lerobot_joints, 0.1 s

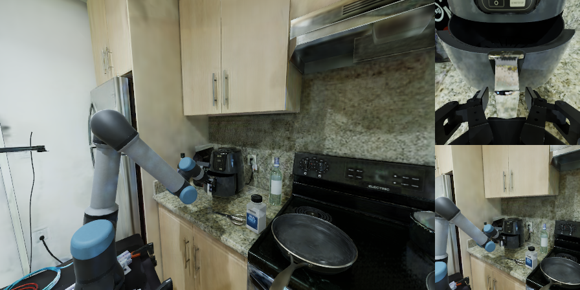R joints -189 -79 129 -185 -67 -21, 595 141 136, 71 29 -64, 37 -93 0, 51. Camera 29 -646 530, 62 77 -14, 78 -63 -1
{"j1.pos": -188.9, "j2.pos": -79.4, "j3.pos": 128.7, "j4.pos": -185.1, "j5.pos": -66.8, "j6.pos": -20.8, "grip.pos": 60}

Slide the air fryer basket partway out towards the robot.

{"j1.pos": -189.0, "j2.pos": -80.3, "j3.pos": 129.0, "j4.pos": -184.2, "j5.pos": -66.9, "j6.pos": -21.1, "grip.pos": 100}
